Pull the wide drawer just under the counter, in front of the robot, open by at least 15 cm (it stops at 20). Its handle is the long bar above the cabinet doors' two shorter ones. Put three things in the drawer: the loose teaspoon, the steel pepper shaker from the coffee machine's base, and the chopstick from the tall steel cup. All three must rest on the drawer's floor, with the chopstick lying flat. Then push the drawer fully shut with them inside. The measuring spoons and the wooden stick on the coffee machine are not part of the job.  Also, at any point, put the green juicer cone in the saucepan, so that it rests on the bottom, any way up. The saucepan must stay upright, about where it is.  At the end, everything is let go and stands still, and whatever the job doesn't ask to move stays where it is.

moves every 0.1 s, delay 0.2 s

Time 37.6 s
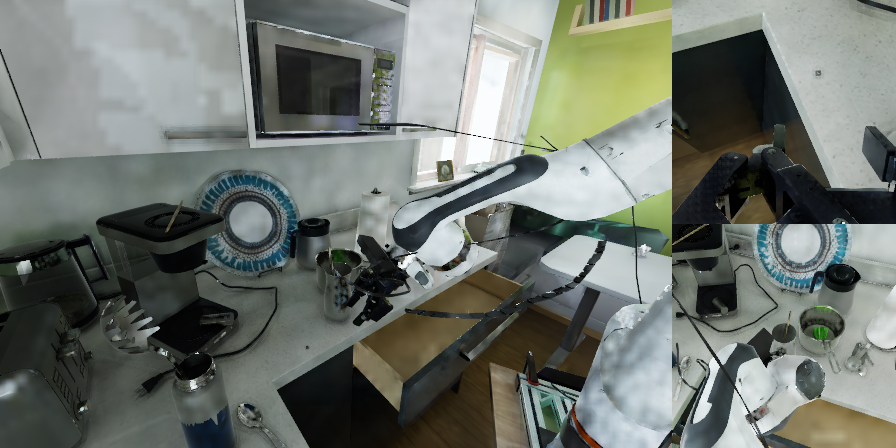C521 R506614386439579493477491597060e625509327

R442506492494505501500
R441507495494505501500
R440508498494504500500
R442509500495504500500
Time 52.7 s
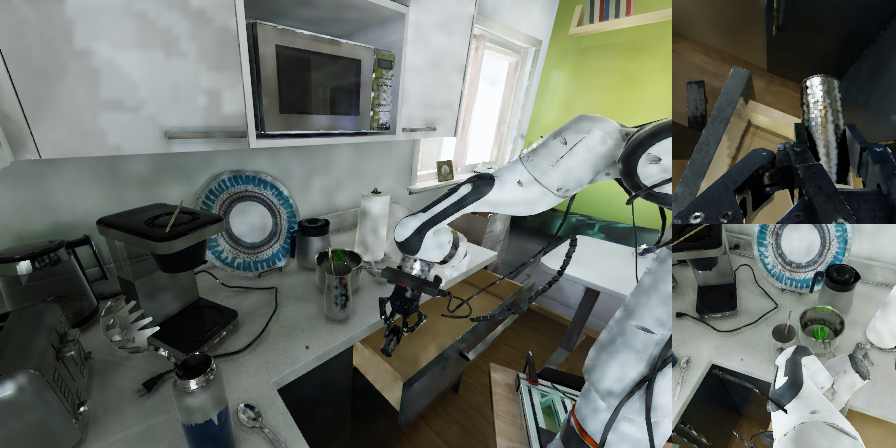C521 R542640393471586458414496552032e617511345

R543520518499489496490
R531531514499491496490
R520540511500494497490
R512544508500496497490
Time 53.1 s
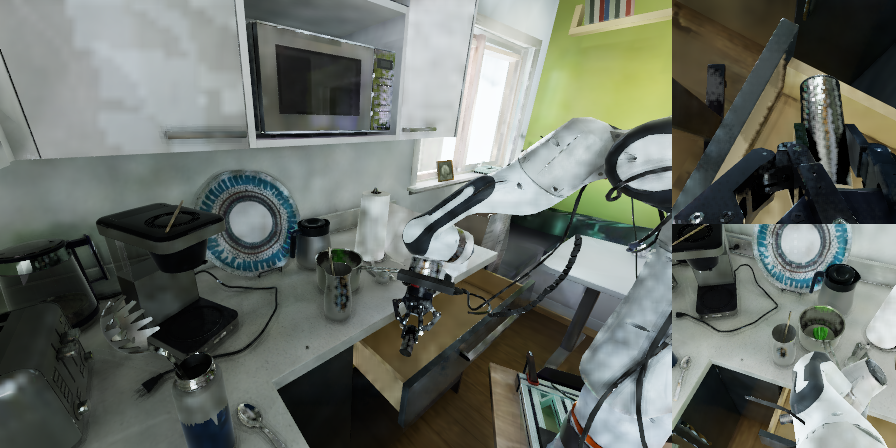C521 R554645397476586455410498543032e617511349

R508550508501497497490
R505552508501498497490
R503550508502498498490
R500539508
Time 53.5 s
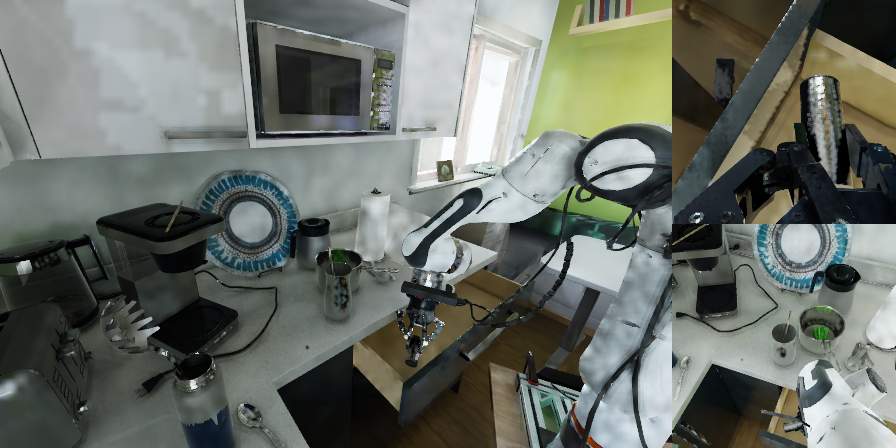C521 R557657397479586453409500541032e614514357

R497533508
R495527508
R494525508
R495523507
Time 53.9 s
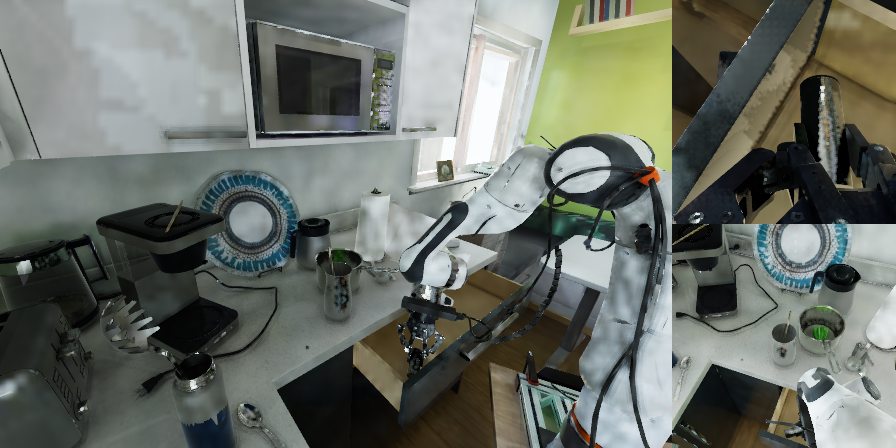C521 R559668397480586453408500539032e610518365

R495520507
R496518507
R496515507
R496514507
